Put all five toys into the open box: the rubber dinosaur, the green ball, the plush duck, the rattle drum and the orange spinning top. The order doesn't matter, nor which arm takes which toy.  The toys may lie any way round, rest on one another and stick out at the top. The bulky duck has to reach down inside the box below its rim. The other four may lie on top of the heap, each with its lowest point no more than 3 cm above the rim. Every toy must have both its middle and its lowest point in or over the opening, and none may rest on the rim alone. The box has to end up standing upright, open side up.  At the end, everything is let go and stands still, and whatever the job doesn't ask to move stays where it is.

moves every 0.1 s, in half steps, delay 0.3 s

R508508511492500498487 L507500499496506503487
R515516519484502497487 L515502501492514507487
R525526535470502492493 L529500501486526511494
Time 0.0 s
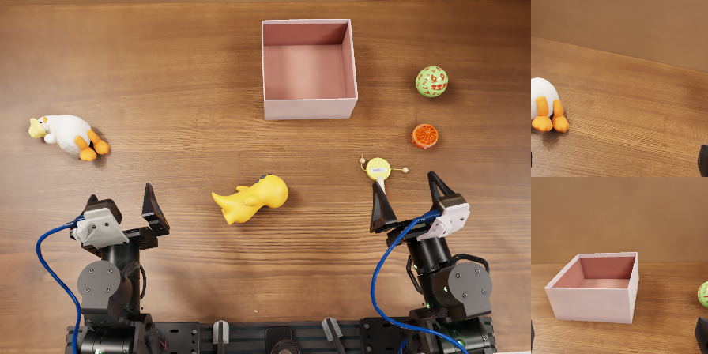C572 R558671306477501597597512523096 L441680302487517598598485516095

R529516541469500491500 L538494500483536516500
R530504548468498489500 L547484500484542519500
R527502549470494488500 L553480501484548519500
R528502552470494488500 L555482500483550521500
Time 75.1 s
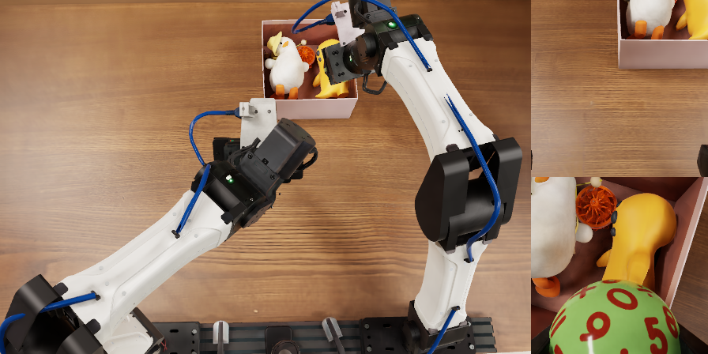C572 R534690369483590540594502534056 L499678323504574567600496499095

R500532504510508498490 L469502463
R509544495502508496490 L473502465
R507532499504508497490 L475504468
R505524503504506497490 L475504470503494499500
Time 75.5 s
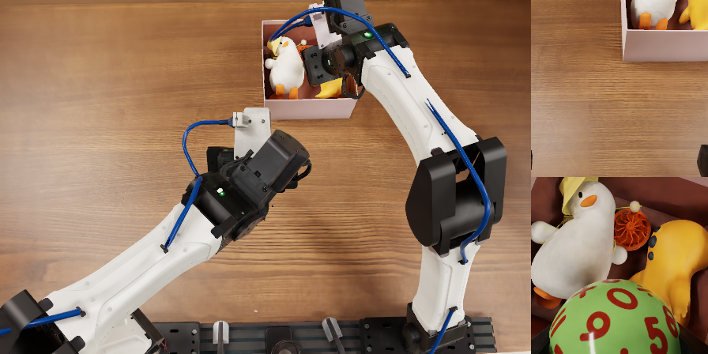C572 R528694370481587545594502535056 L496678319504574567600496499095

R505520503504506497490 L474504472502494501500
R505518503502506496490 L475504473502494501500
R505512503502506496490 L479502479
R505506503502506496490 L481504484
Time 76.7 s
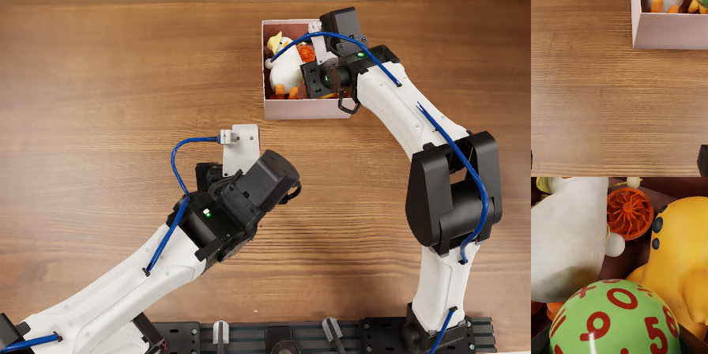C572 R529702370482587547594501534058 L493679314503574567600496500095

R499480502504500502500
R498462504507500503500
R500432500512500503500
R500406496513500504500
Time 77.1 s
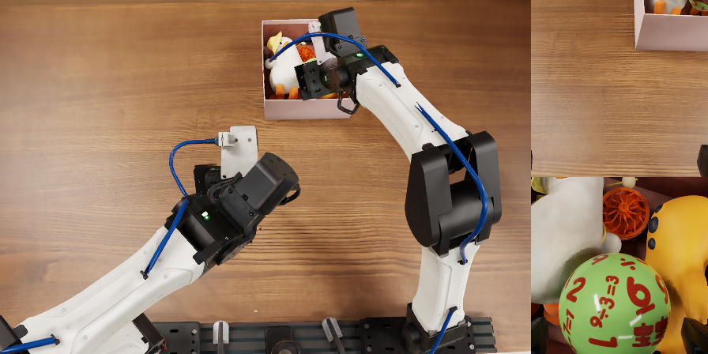C572 R529702370484587547595500532079 L492679313502574568600496501095

R501404498513500504500
R497390496517500506500
R497394492515498505500
R497398488513498504500
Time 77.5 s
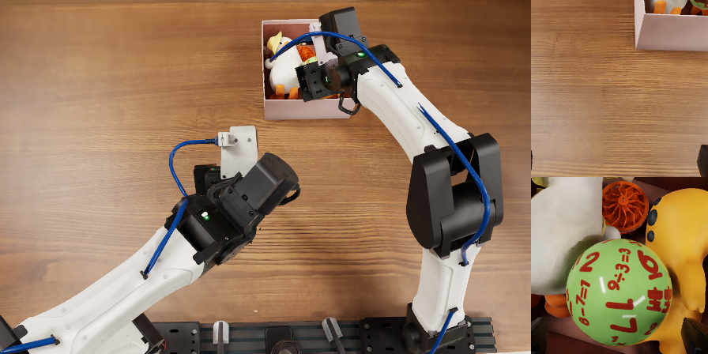C572 R530698368484587546595500532079 L492679313502574568600496501095

R495402491515498505500
R495416497515500505500
R497424496513500506515
R498430495511500505515
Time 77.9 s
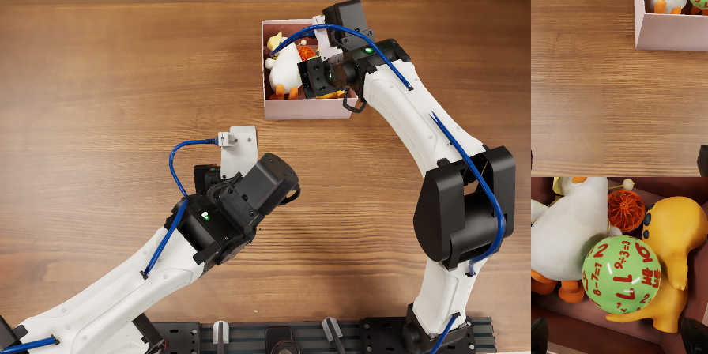C572 R530691366484587547595500532079 L492679313502574568600496501095

R498430495511500505508
R497426496513500506500
R495424496513500504500
R495424496513498504500
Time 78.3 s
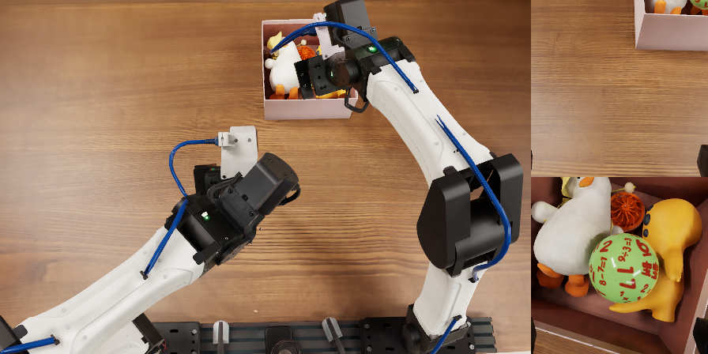C572 R530688364484587547595500532094 L492679313502574568600496501095

R497428496513498504500
R497434501513500506500
R499440502513500506500
R498444504513500506500
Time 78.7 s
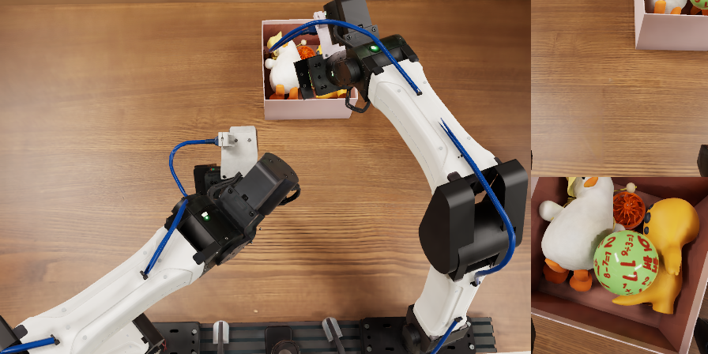C572 R530685363484587547595500532094 L492679313502574568600496501095

R498446504513498504500
R498446504513498504500
R499446502513498504500
R499454502512498503500
R498470504507498503500
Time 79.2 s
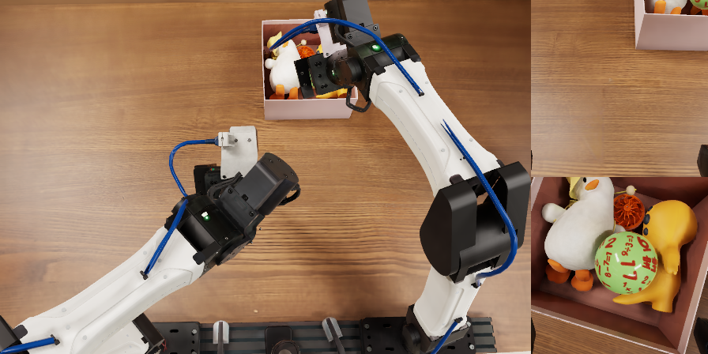C572 R530683363484586548595500532094 L492679313502574568600496501095

R497490505
R498504504
R499506502
R499506502
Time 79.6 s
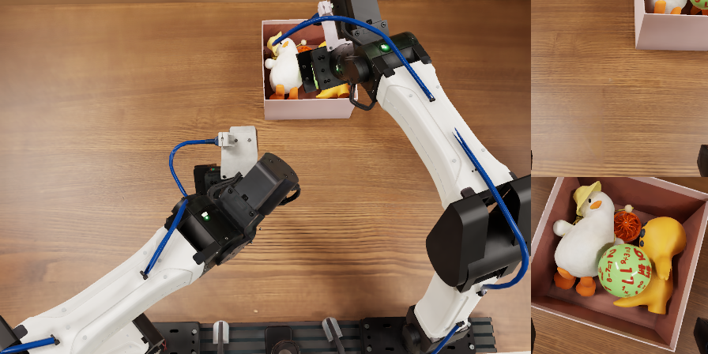C572 R530677363482583552595500532094 L492679313502574568600496501095

R500506500
R500506500
R500506500
R500506500
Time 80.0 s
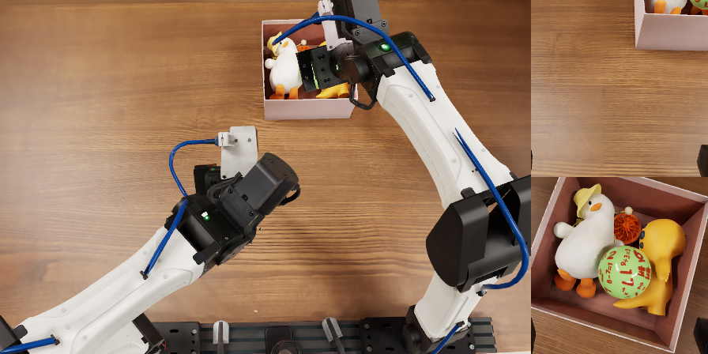C572 R530676363482583552595500532094 L492679313502574568600496501095

R500506500
R498506499
R498506499
R498506499
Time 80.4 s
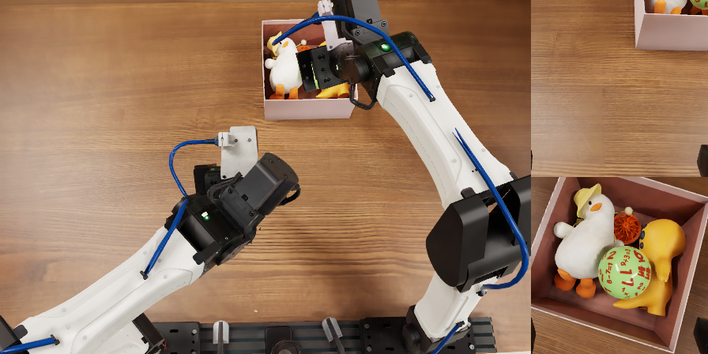C572 R530676363482583552595500532094 L492679313502574568600496501095

R498506499
R500506500
R500506500
R500506500
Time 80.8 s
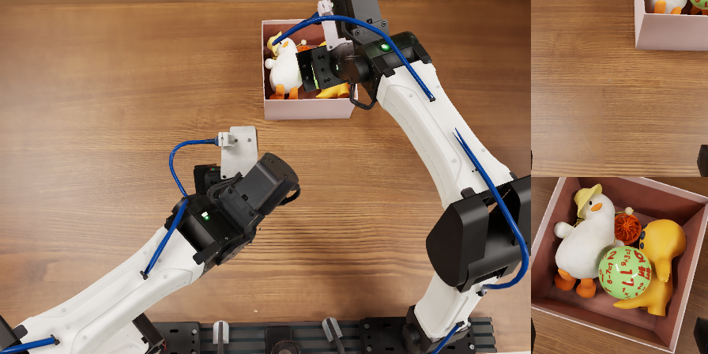C572 R530676363482583552595500533094 L492679313502574568600496501095

R500506500
R500506500
R500506500
R500506500
R500506500
done
